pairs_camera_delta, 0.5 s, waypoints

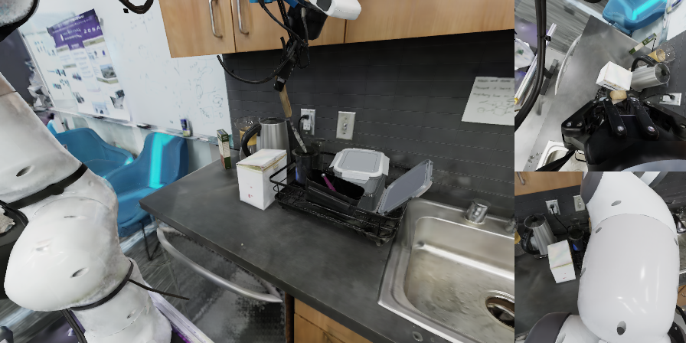R 54 -209 551, -28 61 74, 28 -69 67, 27. Camera 504, -7 -89 -45

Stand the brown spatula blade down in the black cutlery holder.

position x=+55 y=-10 z=-2 rotation rx=-5.0 ry=+8.6 rz=+15.2 grip=-27
